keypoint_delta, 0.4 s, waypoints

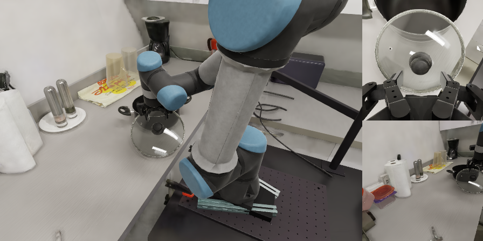R -98 508 739, 0 94 33, 99 -3 10, 62. Camera 675, 0 58 82, 100 0 0

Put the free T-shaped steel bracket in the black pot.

R457497482503508463475496521
